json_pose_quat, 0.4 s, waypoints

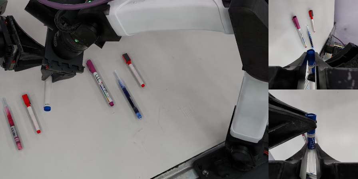R 312 -6 116, 46 33 -82, -31 -81 -50, 14. L 366 -14 113, 2 -89 -45, -16 -45 88, 14. Camera -116 13 703, 46 -23 -86, -45 -89 0
{"right": {"position": [0.312, -0.006, 0.116], "rotation": [0.222, -0.931, 0.214, -0.198], "gripper": 0.014}, "left": {"position": [0.366, -0.014, 0.113], "rotation": [0.523, 0.849, -0.063, 0.053], "gripper": 0.014}}

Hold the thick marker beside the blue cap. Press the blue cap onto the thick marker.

{"right": {"position": [0.317, -0.008, 0.117], "rotation": [0.221, -0.928, 0.220, -0.204], "gripper": 0.000}, "left": {"position": [0.366, 0.006, 0.123], "rotation": [0.523, 0.848, -0.064, 0.053], "gripper": 0.032}}
